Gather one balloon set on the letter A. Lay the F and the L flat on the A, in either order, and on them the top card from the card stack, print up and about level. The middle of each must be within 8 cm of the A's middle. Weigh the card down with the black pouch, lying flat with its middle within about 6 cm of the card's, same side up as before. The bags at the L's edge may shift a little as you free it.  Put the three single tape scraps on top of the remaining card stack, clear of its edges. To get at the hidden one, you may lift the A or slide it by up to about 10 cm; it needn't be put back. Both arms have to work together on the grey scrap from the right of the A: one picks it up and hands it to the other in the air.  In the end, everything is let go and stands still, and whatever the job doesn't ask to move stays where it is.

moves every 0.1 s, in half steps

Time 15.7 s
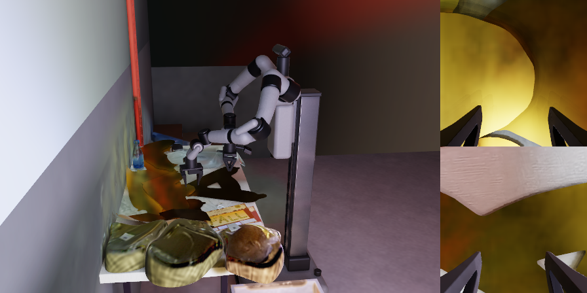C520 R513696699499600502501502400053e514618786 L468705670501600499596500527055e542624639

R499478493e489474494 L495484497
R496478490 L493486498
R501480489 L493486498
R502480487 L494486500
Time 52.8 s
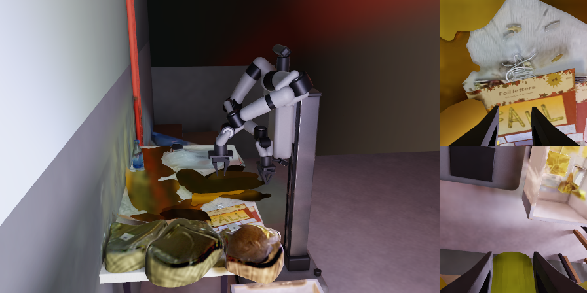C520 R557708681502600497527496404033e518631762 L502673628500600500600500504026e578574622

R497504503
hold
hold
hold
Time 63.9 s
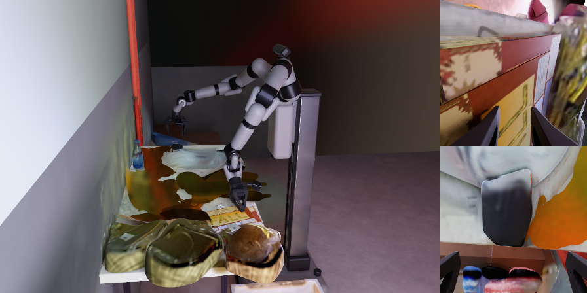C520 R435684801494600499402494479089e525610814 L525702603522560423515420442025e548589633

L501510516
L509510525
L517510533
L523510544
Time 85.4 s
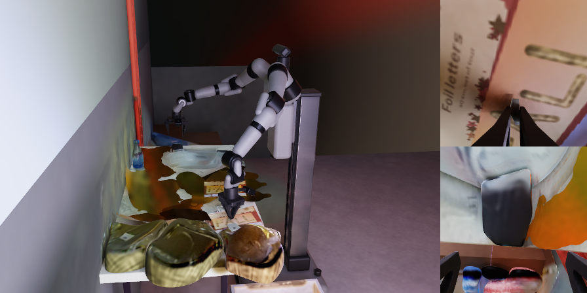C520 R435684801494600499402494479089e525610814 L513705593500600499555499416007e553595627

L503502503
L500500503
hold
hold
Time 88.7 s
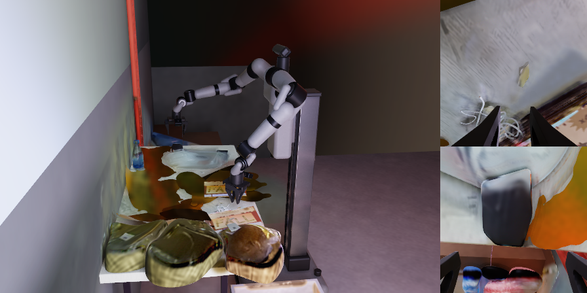C520 R435684801494600499402494479089e525610814 L519704625498600501584502446024e573585622

L529506520498480491500e514498498
L514502504499492496500e507498499
L500500494
L496498496
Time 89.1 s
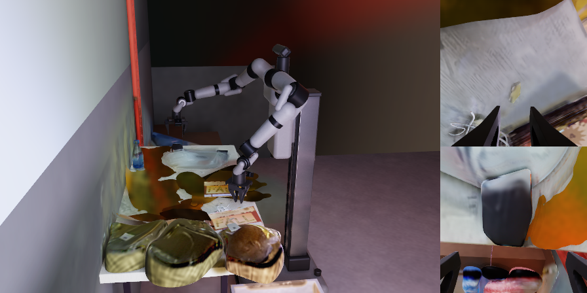C520 R435684801494600499402494479089e525610814 L522705626501600500587499451024e575585621

L496498498
L496498498
L496498498
hold
hold
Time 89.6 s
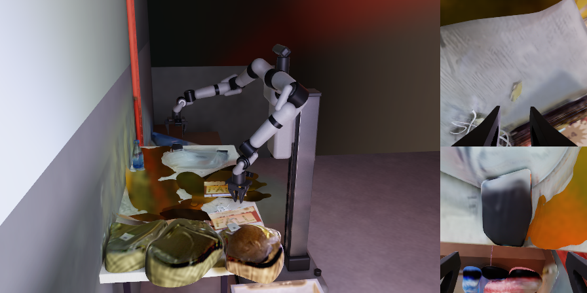C520 R435684801494600499402494479089e525610814 L521705626501600500587499451024e575585621

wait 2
L500504500
L503510500500504500500
L501512501
L500512500
L497512500501506501500
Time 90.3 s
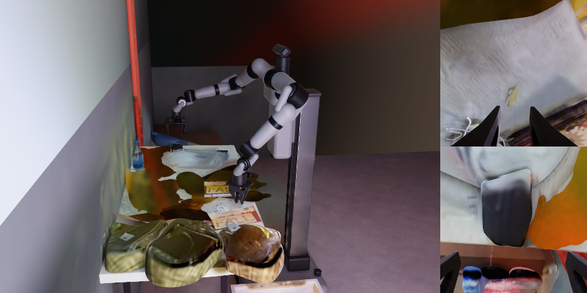C520 R435684801494600499402494479089e525610814 L523706626502600500586498450024e575586621

L496512498501506501500
L496512501
L496512504500504503500
L496512504500506503500
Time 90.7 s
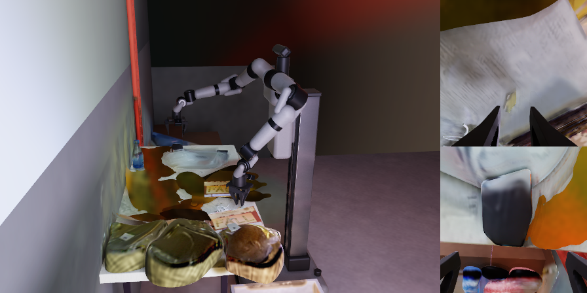C520 R435684801494600499402494479089e525610814 L523708626502600500585498447024e574587621

L496512501
L496514501501504501500
L496512501
L494510503
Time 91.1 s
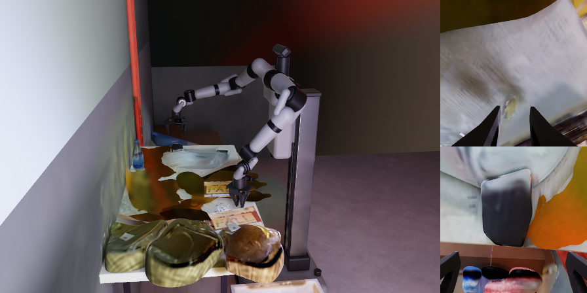C520 R435684801494600499402494479089e525610814 L523710626502600499584498446024e573589621

L494508503
L494506503
L494506503
L496508501
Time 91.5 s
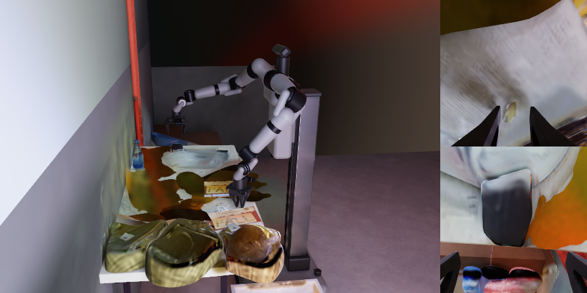C520 R435684801494600499402494479089e525610814 L523711626502600500584498446024e573590621

L496508501
L494508500
L492508500
L493508501
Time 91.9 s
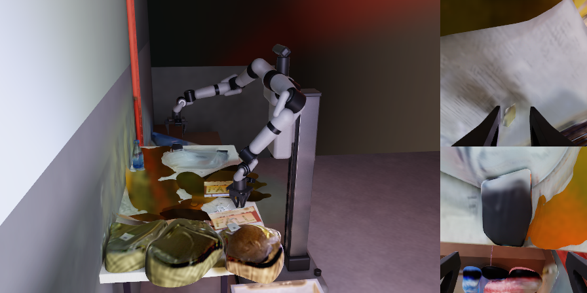C520 R435684801494600499402494479089e525610814 L523712626502600500584498446024e573590621

L500500500500500500500
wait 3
L497504500
L497506500
L500506500500500500482
L499504501500500500482
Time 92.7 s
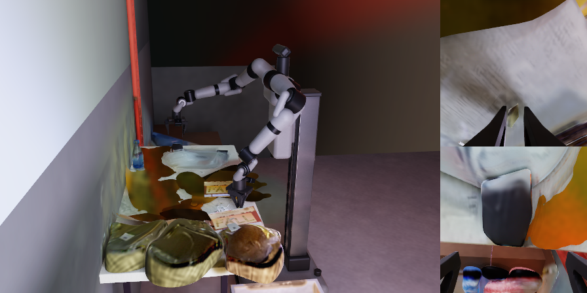C520 R435684801494600499402494479089e525610814 L523712626502600500584498446011e573590621

L501504499500500500492
L502504496
L503504497
L502504496
L500504497
L500504497
L500504497
L500504497
L500504497
L500504497
L500504497
L500504497
L502460487
L503416476
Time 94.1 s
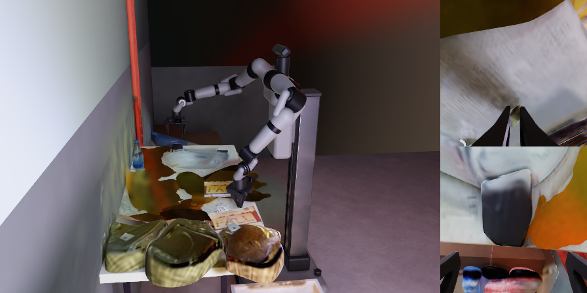C520 R435684801494600499402494479089e525610814 L524709626503600501584498446007e573589621

L501416450499504501500
L501446432497508503500
L506474444499506501500
L504488448501508504500
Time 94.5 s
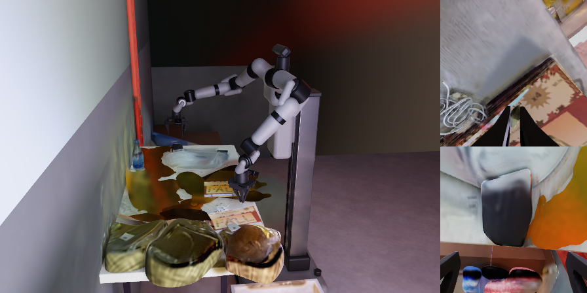C520 R435684801494600499402494479089e525610814 L525699615503600500582498442007e577581621

L501494435501510504500
L506498422500510503500
L504500459501506501500
L502506469503508503500
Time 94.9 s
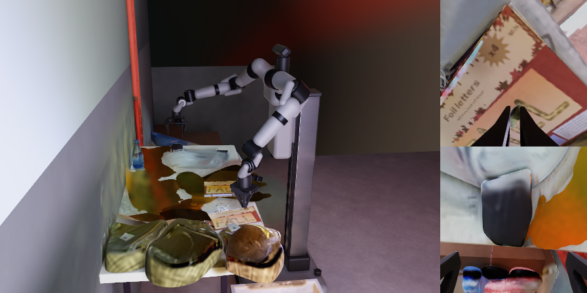C520 R435684801494600499402494479089e525610814 L526698602501600499579498438007e576583621

L500506465504512502500
L504504448501508501500
L502504463501506501500
L498514480
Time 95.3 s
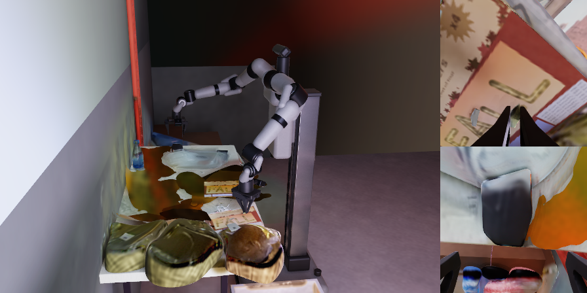C520 R435684801494600499402494479089e525610814 L527699592501600498576498435007e574586620

L497520494
L497518497
L499514496
L496510496
